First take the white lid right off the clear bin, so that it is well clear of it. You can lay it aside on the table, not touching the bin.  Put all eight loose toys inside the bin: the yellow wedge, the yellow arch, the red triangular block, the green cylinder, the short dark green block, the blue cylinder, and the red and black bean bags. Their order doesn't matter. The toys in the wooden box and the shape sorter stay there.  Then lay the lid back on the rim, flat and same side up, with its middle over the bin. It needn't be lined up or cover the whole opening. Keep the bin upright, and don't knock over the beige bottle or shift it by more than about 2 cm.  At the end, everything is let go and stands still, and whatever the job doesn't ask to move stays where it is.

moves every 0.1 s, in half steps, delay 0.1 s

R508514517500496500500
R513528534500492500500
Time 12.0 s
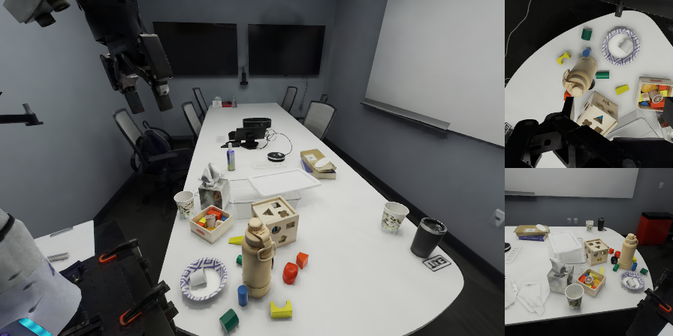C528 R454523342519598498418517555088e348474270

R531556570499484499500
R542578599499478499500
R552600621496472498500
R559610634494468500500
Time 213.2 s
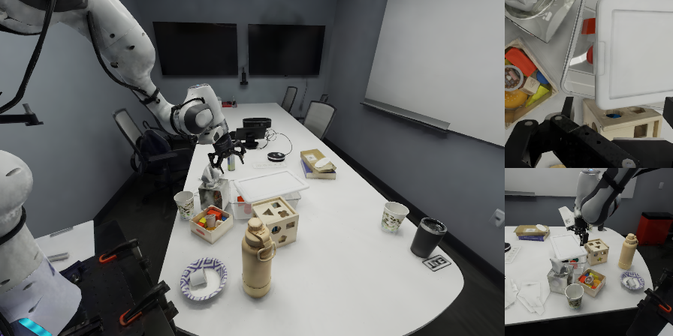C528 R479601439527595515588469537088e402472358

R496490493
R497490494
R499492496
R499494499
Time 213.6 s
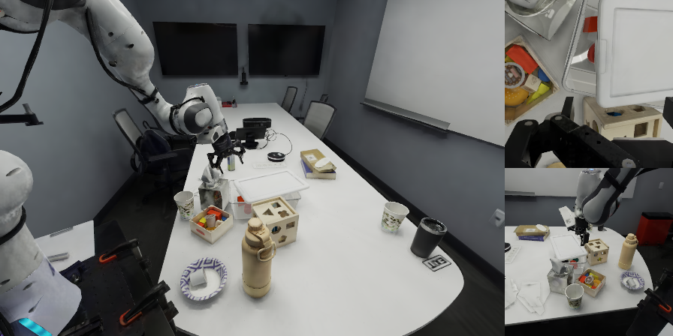C528 R478601439527595514587469538088e402471357

hold
hold
hold
hold
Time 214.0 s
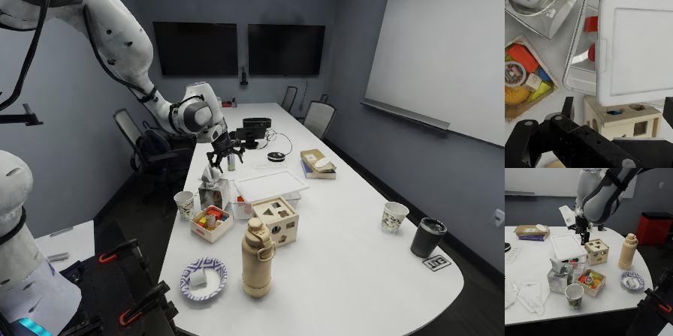C528 R478600438527595514587469538088e402471356

hold
hold
hold
hold
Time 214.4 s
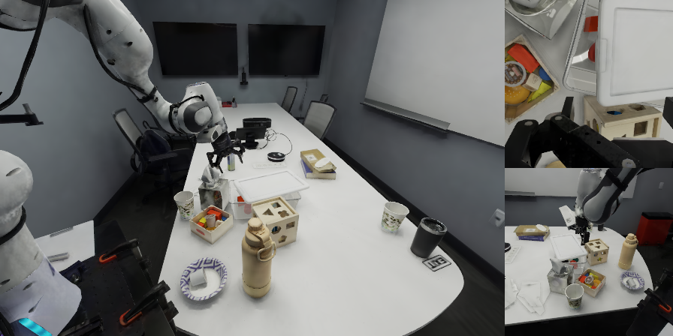C528 R478600438527595514587469538088e402471356

hold
hold
hold
hold
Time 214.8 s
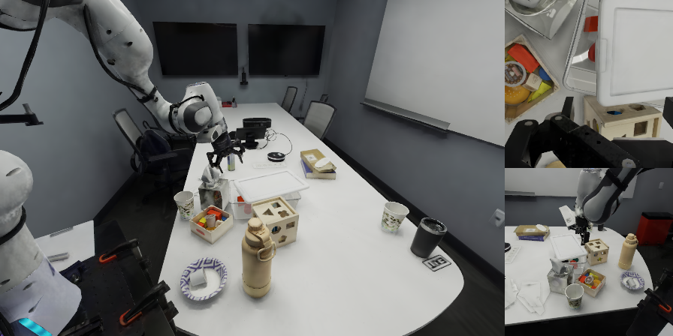C528 R478600438527595514587469538088e402471356

hold
hold
hold
hold
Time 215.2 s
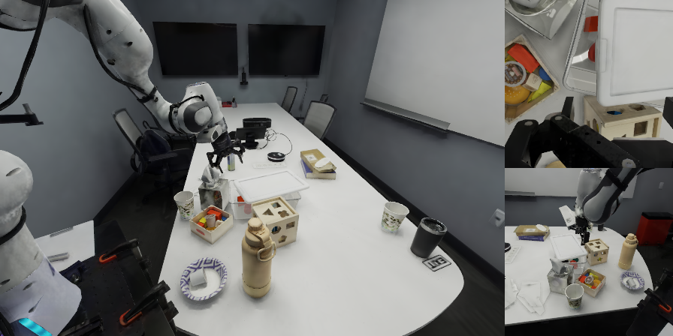C528 R478600438527595514587469538088e402471356

done
